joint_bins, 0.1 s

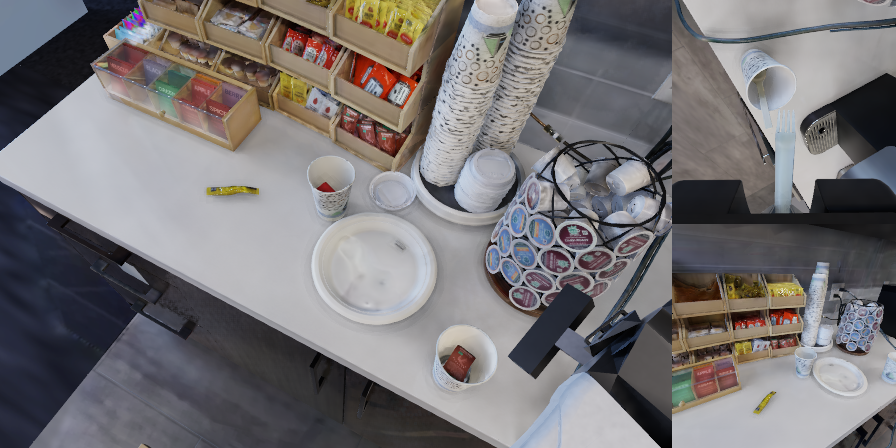R joints -25 114 134 -84 16 -101, 363 -267 293, 27 -43 -86, 90 -22 39, 11. Camera 150 -8 769, 46 28 -85, 51 -86 0

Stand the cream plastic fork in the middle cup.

129 130 124 130 129 129 16
